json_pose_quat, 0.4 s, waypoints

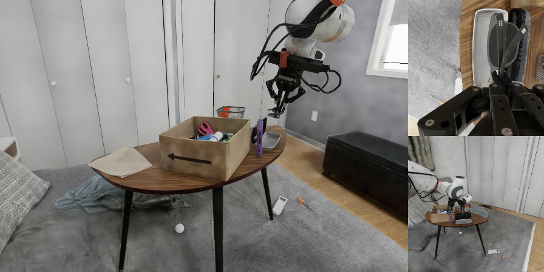R 592 -16 129, 19 11 -98, 81 54 22, 7. Camera 32 614 304, 82 -49 -31, -52 -85 -3
{"arm": {"position": [0.592, -0.016, 0.129], "rotation": [0.058, 0.468, 0.877, 0.093], "gripper": 0.007}}

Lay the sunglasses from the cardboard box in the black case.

{"arm": {"position": [0.591, -0.016, 0.111], "rotation": [0.053, 0.461, 0.880, 0.100], "gripper": 0.000}}
